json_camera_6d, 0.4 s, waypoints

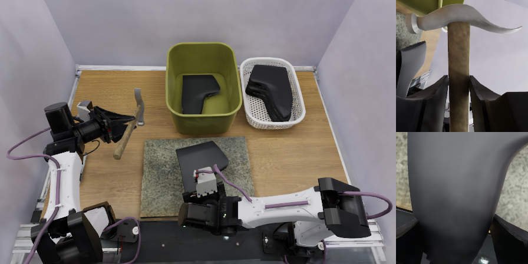R 18 234 872, -23 -19 95, 95 -25 18, 78. L -206 -31 813, 72 -40 57, 6 -78 -62, 28. Camera 940, 2 -52 -85
{"right": {"position": [0.018, 0.234, 0.872], "rotation": [-0.205, -0.949, -0.239, 0.951, -0.251, 0.179], "gripper": 0.078}, "left": {"position": [-0.206, -0.031, 0.813], "rotation": [-0.695, -0.481, 0.534, 0.060, -0.779, -0.624], "gripper": 0.028}}

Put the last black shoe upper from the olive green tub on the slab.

{"right": {"position": [0.013, 0.251, 0.891], "rotation": [-0.206, -0.953, -0.222, 0.949, -0.249, 0.191], "gripper": 0.038}, "left": {"position": [-0.206, -0.031, 0.814], "rotation": [-0.688, -0.489, 0.537, 0.061, -0.776, -0.628], "gripper": 0.000}}
